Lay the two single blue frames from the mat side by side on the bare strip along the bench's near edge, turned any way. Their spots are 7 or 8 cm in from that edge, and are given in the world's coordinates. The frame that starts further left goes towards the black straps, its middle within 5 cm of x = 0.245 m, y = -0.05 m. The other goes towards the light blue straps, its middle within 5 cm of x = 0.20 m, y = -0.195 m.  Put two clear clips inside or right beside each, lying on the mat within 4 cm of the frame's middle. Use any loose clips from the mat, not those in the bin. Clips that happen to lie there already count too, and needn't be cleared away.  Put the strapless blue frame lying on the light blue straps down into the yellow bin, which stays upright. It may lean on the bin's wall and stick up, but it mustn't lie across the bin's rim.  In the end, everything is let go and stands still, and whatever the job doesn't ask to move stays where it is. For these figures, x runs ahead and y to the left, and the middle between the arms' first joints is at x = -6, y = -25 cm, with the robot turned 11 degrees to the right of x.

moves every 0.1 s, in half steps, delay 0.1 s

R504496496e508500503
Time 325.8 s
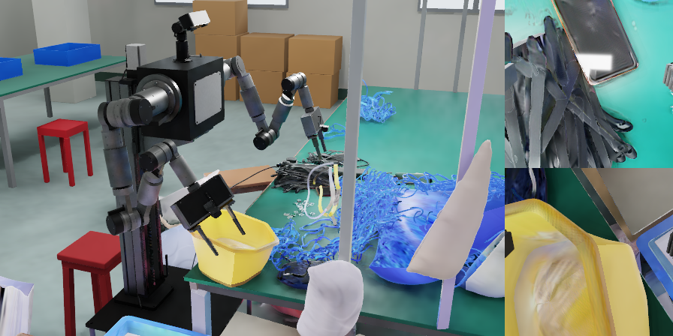C520 R486679597553583482425535443092e416673632 L574674779531595490469500405092e522660805

R518490484499504496500e532498514
R531480469496508493500e557494527
R540474464496508496500e583486536
R546472464497508494500e604476544
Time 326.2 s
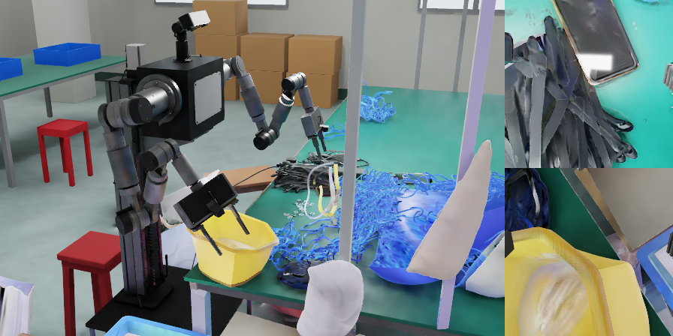C520 R491675591554581476424535445092e426671636 L574674779531595490469500405092e522660805

R544476474499506496500e603466552
R543480488504504499500e608454554
R538484501506500503500e599448548
R533488513506494503500e584444545
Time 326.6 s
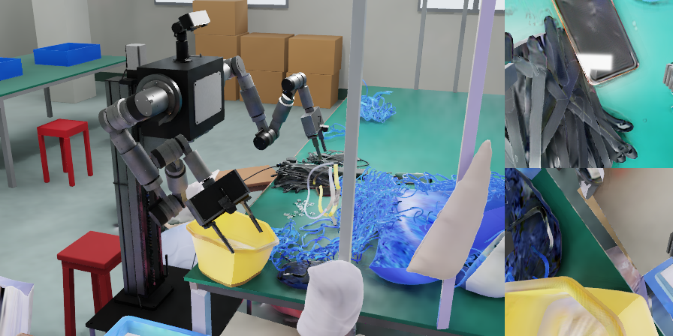C520 R499671587554580475423536447092e445664644 L574674779531595490469500405092e522660805

R530492521506492503500e566448543
R524494524507492505500e551456535
R516496518504494502500e529472520
R508498509e509490510
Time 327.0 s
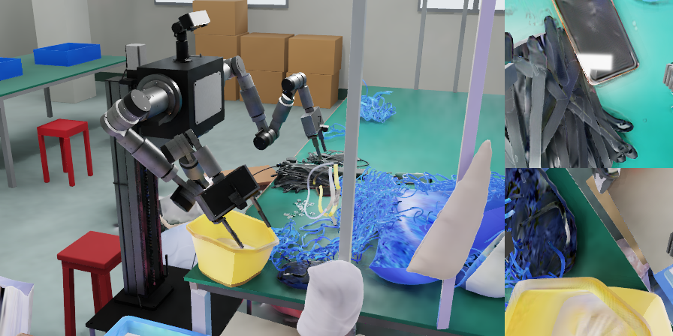C520 R505668590553582481425536444092e459655652 L574674779531595490469500405092e522660805

R503500506
hold
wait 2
R510500505500496500500e500500500
R529498511497486500500e503498497
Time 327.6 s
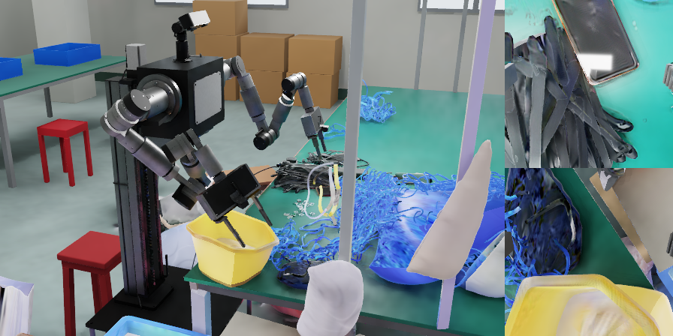C520 R505669591553583483426536443092e460654652 L574674779531595490469500405092e522660805

R557494521492474500500e504498496
R583488536487462498500e507498493
R601488552485450498500e509496492
R613488568482442498500e512494489
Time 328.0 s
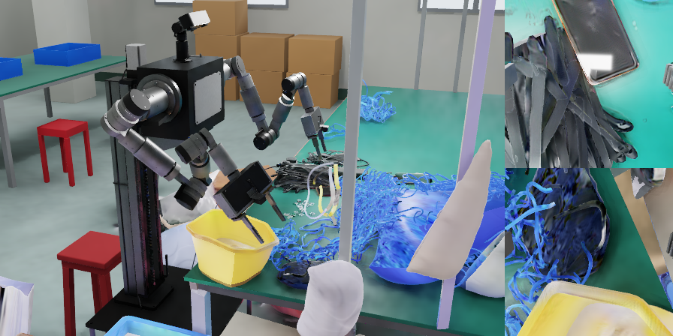C520 R522667598558581491445530422092e461653651 L574674779531595490469500405092e522660805

R614492585480438499500e512494489
R614498602479434497500e513494488
R604508616479432500500e512494486
R591520625480432502500e514494485
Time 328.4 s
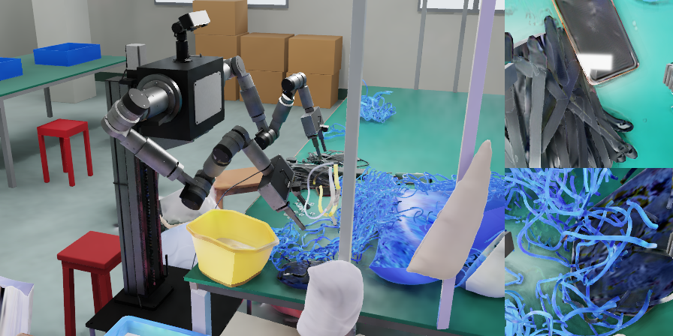C520 R546667620558581508490516402092e464652649 L574674779531595490469500405092e522660805

R573532626481432503500e514494485
R553544622481436506500e514494485
R536554615483442508500e512494486
R519562602485448508500e509496486
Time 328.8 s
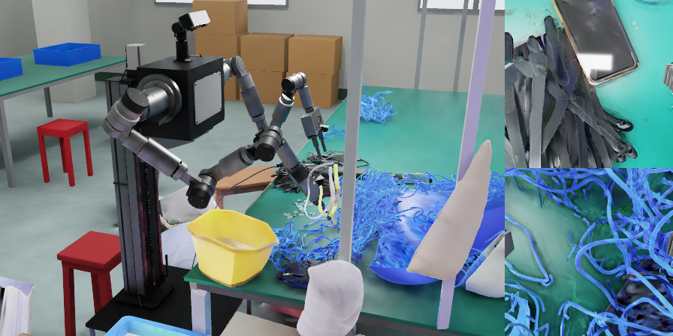C520 R558676645547585522537503407092e467650645 L574674779531595490469500405092e522660805

R506562581488456508500e509496486
R498560566490464509500e511494488
R493552549492472510500e510494491
R494538532495480507500e507496493
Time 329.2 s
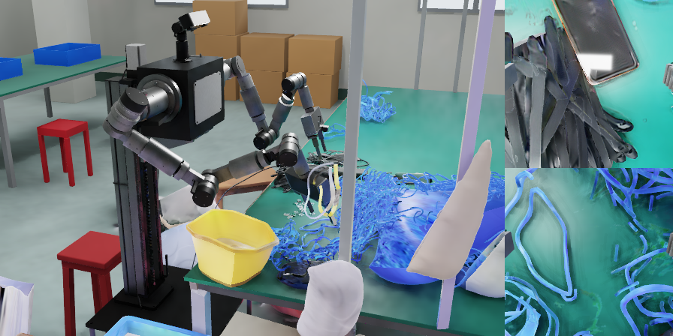C520 R558689660534590527562500422092e469649643 L574674779531595490469500405092e522660805

R495522518497488503500e504498496
R498508507e501500499
hold
hold
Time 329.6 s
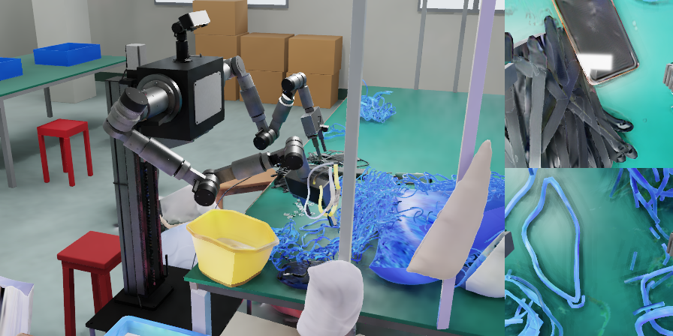C520 R558691662532591528566500425092e469649642 L574674779531595490469500405092e522660805

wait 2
R493510501500500500480
R484520501500502500480
R489514499500502500488
R490516501501500501476
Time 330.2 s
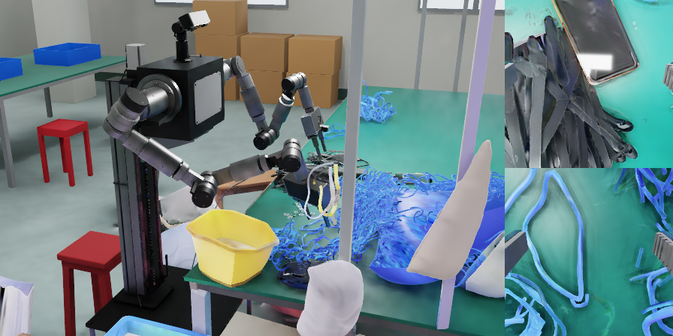C520 R556694662532591528566500425074e467651643 L574674779531595490469500405092e522660805

R489522499500500500478
R492516500500500500487
R493518501500500500476
R493524501500500500478
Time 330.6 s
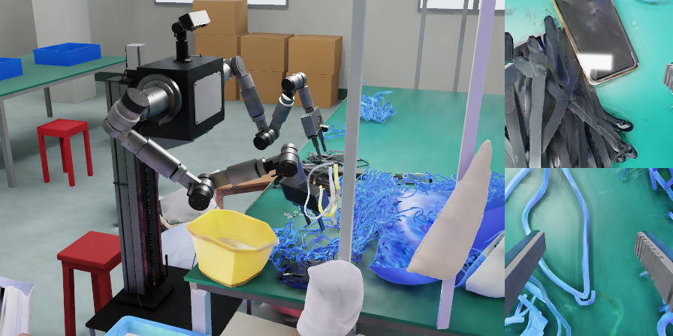C520 R554697662533590528565499424044e465653643 L574674779531595490469500405092e522660805

R494518500500500500487
R497518500500500500492
R496524501499502501493
R496518501
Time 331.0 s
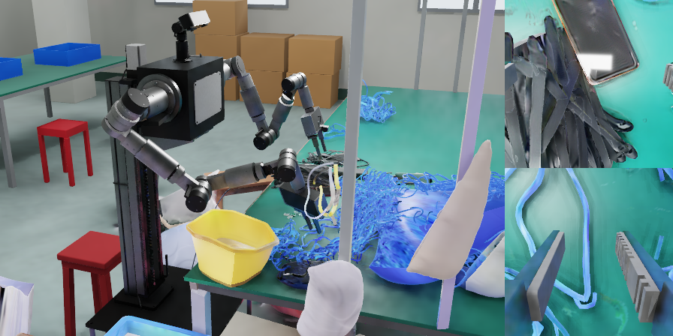C520 R553702662532591527566499424029e463655643 L574674779531595490469500405092e522660805

R497518500
R499524499
R499518501
R499518501
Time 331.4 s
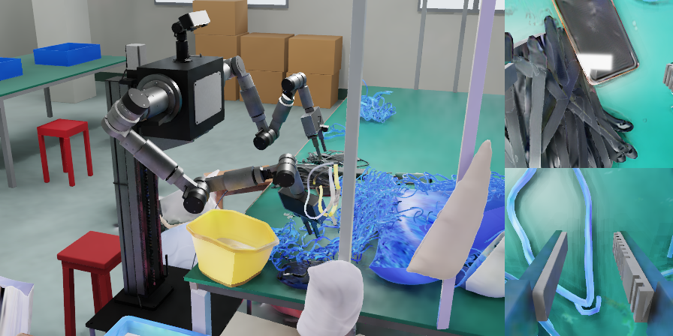C520 R553705662532591527565500424028e462656643 L574674779531595490469500405092e522660805

R500526500
R500518500
R500512500
R500512500
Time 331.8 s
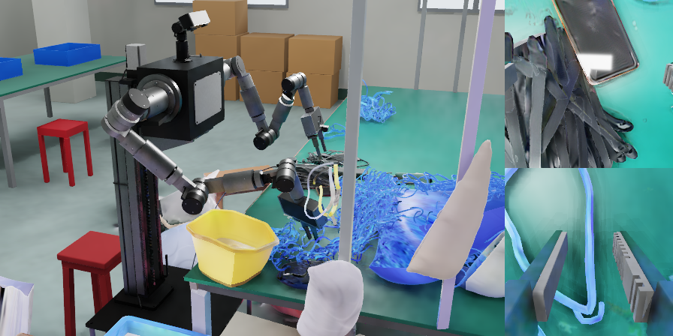C520 R553709662532591527565499424027e461657643 L574674779531595490469500405092e522660805

R499508501500498500473
R499502501500500500473
R500500500500500500483
hold
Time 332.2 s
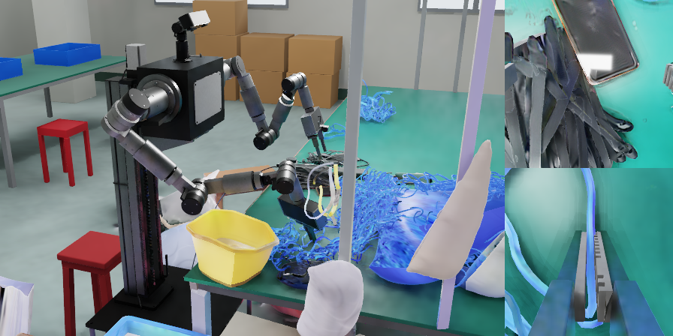C520 R553710662532591527565499424004e460657643 L574674779531595490469500405092e522660805

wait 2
R500488503
R500478503
R500474506
R501474510
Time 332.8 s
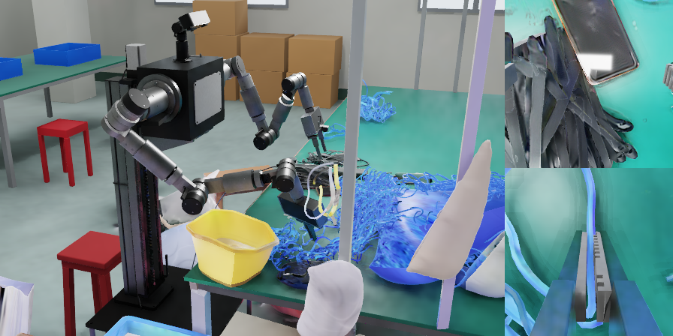C520 R553707662532591527565499424004e461656643 L574674779531595490469500405092e522660805

R502476511
R501476513
R501478516
R500478518
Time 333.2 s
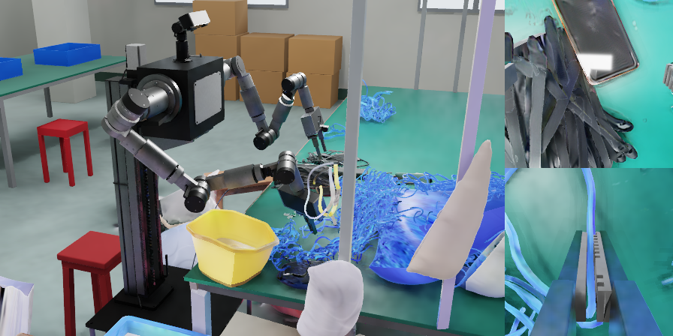C520 R553702665532591527565499424004e462655645 L574674779531595490469500405092e522660805

R500480518
R500482518
R500482518
R499482520
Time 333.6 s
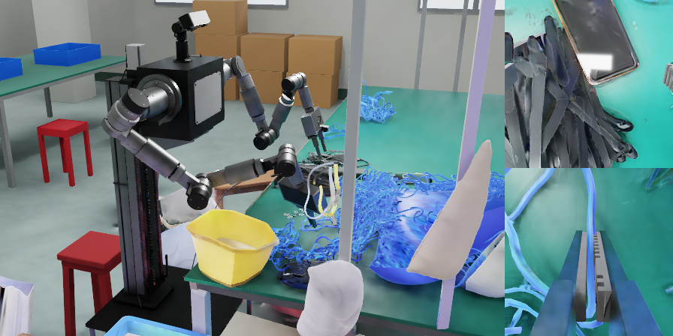C520 R553698669532591527566499424004e463653647 L574674779531595490469500405092e522660805

R500482521
R500484521
R501490513
R501498504
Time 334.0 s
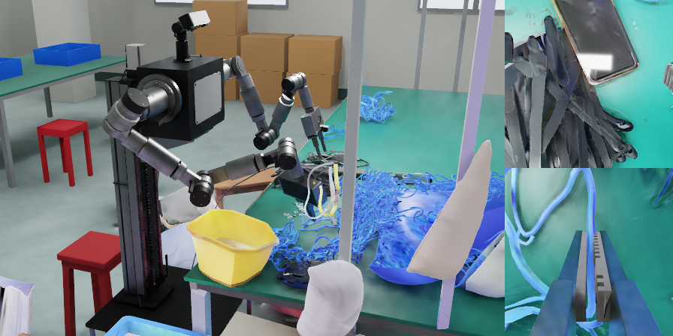C520 R553695673532591527566499425004e464652649 L574674779531595490469500405092e522660805

hold
hold
R483508523500490500497e491506505
R437528586499462501497e472518520
R383548651497430503497e452528533
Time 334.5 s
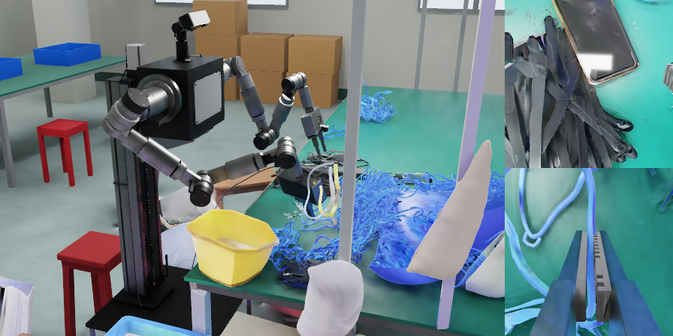C520 R548697680529591530574498433004e461654651 L574674779531595490469500405092e522660805

R349548676500416500497e441530539
R349536658504424502497e441526537
R388522606504450502497e460516525
R454508541503482500497e482508510
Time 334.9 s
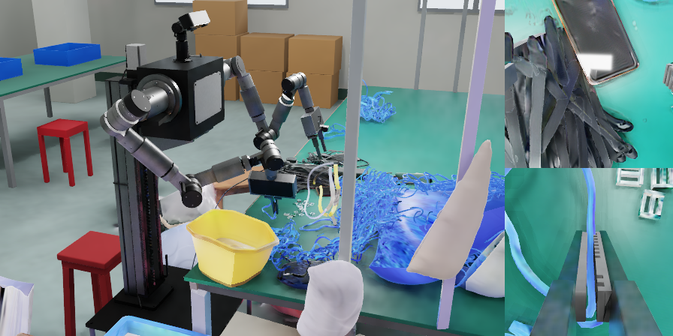C520 R521705710510591541597500477004e452659657 L574674779531595490469500405092e522660805

R491502508
hold
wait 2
R500512500
R500522500
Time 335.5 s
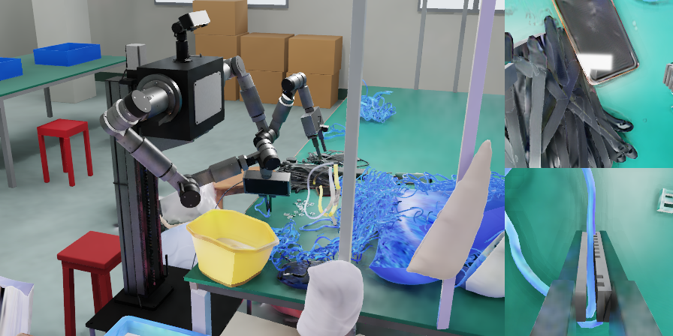C520 R518706714508590542598500481004e450659658 L574674779531595490469500405092e522660805

R499520499
R499514499
R500512500
R500508500500500500522
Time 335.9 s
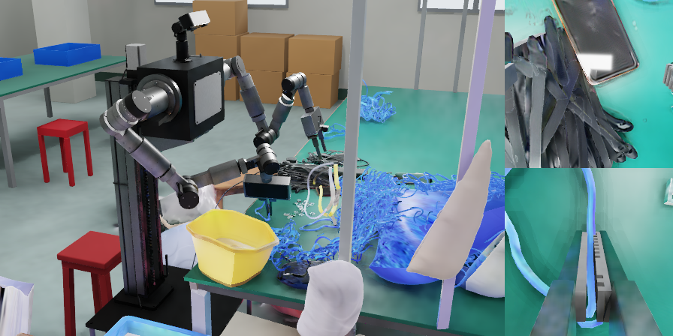C520 R518710713508591542598500481004e449660658 L574674779531595490469500405092e522660805

R500502500500500500522
R500500500500500500514
hold
hold
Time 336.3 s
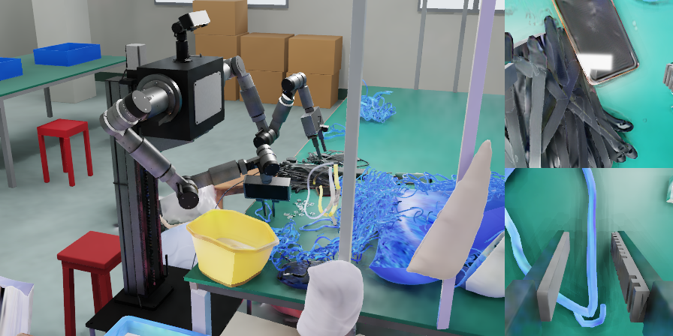C520 R518710713508591542598500481025e449660658 L574674779531595490469500405092e522660805

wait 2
R500488500
R500476500
R499482501
R501480501
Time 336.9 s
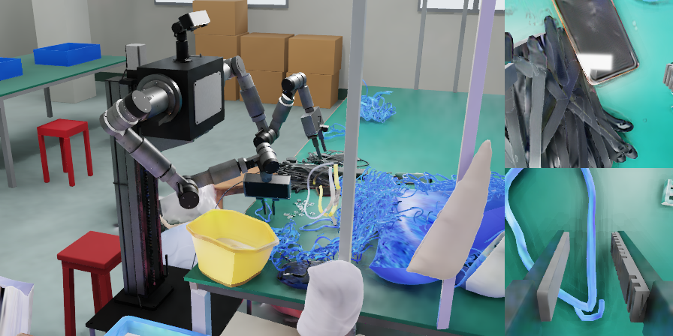C520 R518708713508591542598499481025e450660658 L574674779531595490469500405092e522660805

R500476500
R500482500
R500482500
R500474500
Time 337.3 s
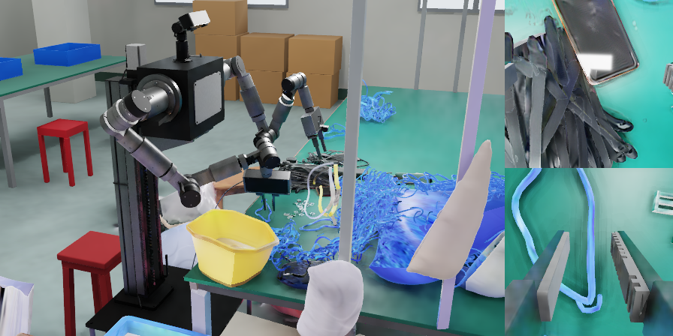C520 R518704713508590542598500481025e451659658 L574674779531595490469500405092e522660805

R501482501
R500494500
hold
hold
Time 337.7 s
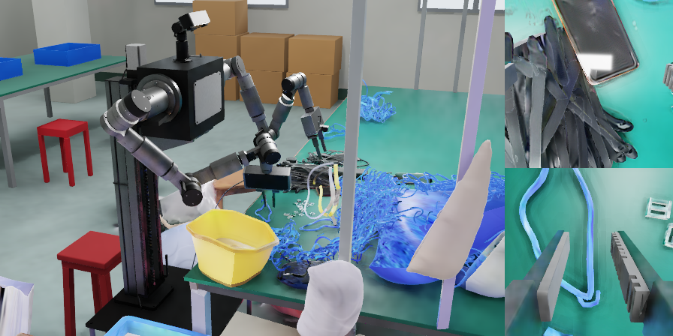C520 R518701713508590542598499481025e452658659 L574674779531595490469500405092e522660805

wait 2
R506494489500502500500e501500499
R518478457500514497500e499502496
R529460415500528497500e493506490
R529452374500540497500e492508485
R521452341499550499500e488512484
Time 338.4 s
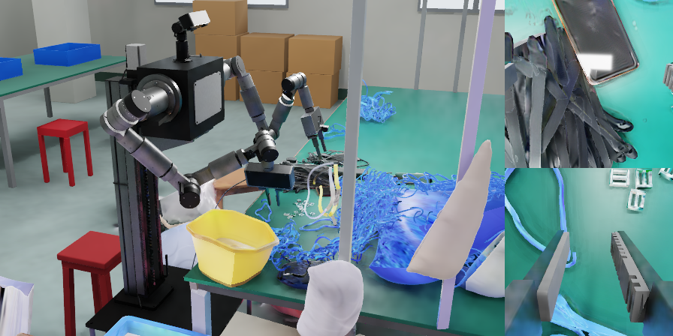C520 R523694700516590540594497467025e451659657 L574674779531595490469500405092e522660805

R502460323499558501500e487512482
R482468322500558503500e485512481
R467478341500554506500e487510482
R463486378500544506500e491508487
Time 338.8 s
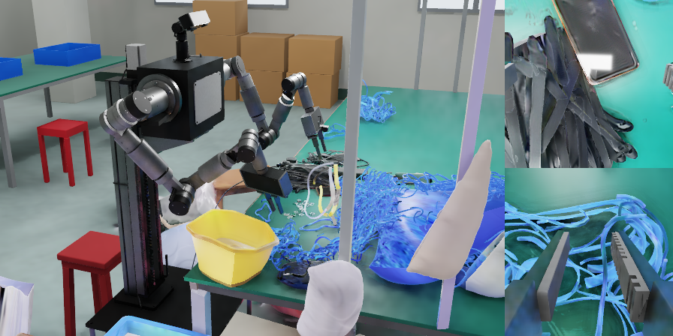C520 R522686664530590530573498432025e449661654 L574674779531595490469500405092e522660805

R473492428500528503500e492506491
R489498472499510501500e496504496
R497500494
hold
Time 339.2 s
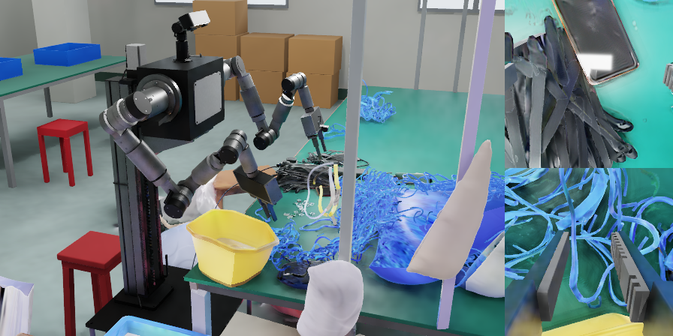C520 R517684651533591524561499420025e448662652 L574674779531595490469500405092e522660805

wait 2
R492510500494500508500
R482518500486502518500
R482520500483502523500
R486522499483500523500
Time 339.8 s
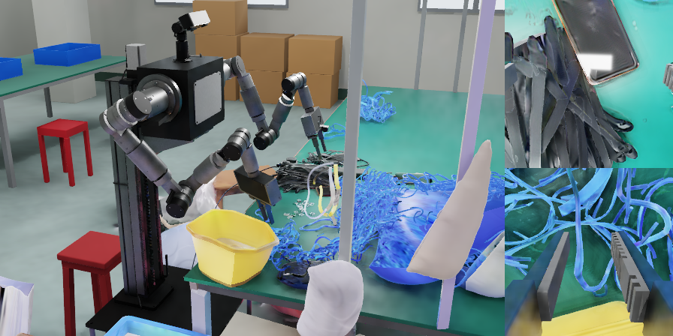C520 R514688651522596516560500420025e450661652 L574674779531595490469500405092e522660805

R489524499483500520500
R489524499483500520500
R490524501483500523500
R493524498483500523500
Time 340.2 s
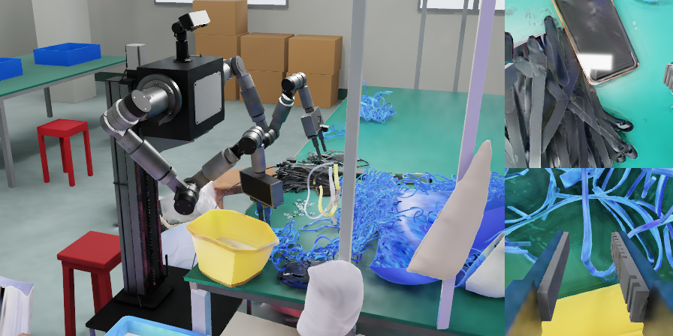C520 R512692651508600506560500420025e453660652 L574674779531595490469500405092e522660805

R496524498491500511500
R499526501
R499528501
R500528500
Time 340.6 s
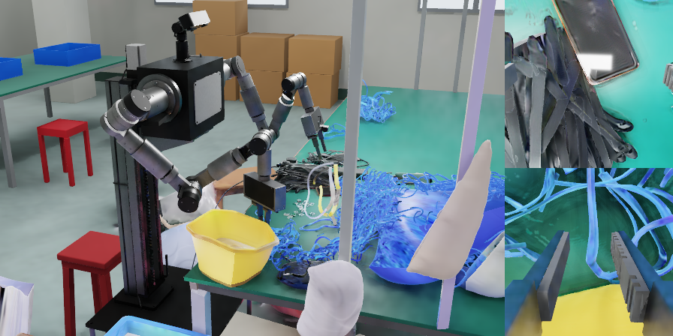C520 R511698651500600500560500420025e454659652 L574674779531595490469500405092e522660805

R500516500
R499512499
R500512500
R500508500500500500475
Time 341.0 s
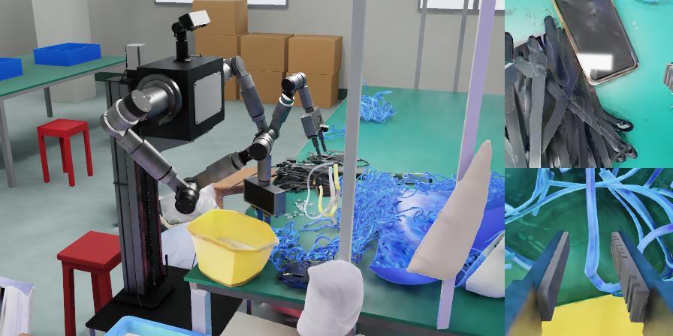C520 R511702651500600500560500420025e452660652 L574674779531595490469500405092e522660805

R500502500500500500475
R500500500500500500485
R499500499500500500495
R500500500500500500495
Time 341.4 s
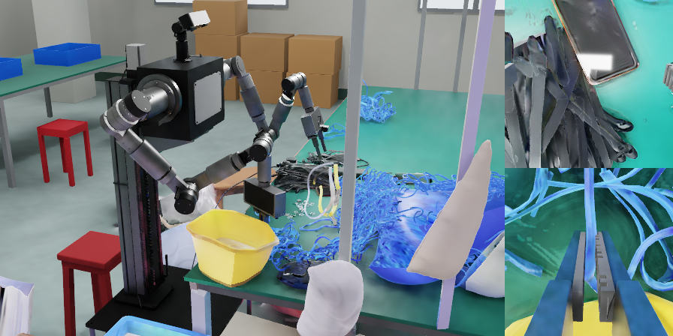C520 R511702651500600500560500420006e452660653 L574674779531595490469500405092e522660805

R500500500500500500495
R503490503
R505478509
R505484506
R505486506
R507478507
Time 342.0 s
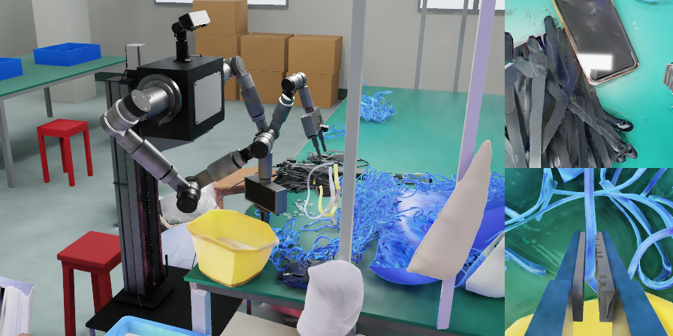C520 R512699652501600500560500420006e454659653 L574674779531595490469500405092e522660805

R504484504
R504484504
R504478507
R504484504
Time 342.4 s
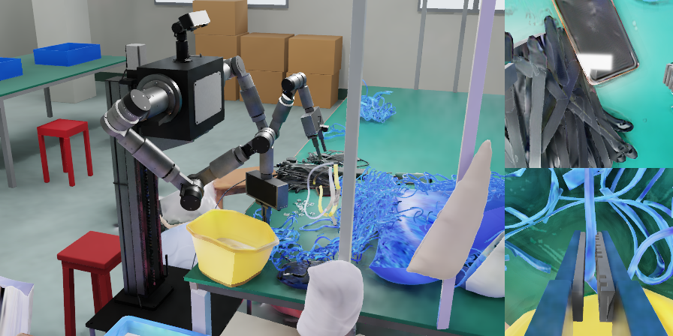C520 R513695653500600500560500420006e457657653 L574674779531595490469500405092e522660805

R504484504
R504476507
R504484504
R503484503
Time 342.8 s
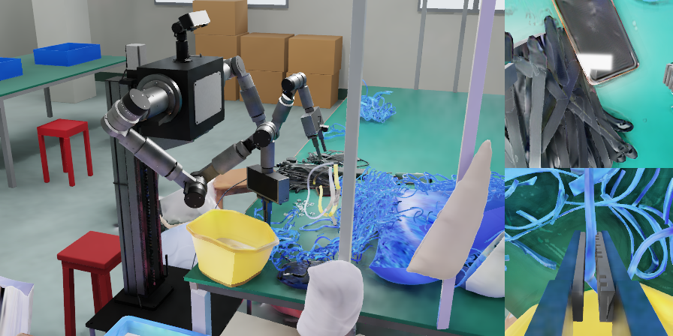C520 R514691654501600500560500420006e459655654 L574674779531595490469500405092e522660805

R501476504
R505472506
R504474504
R503484503
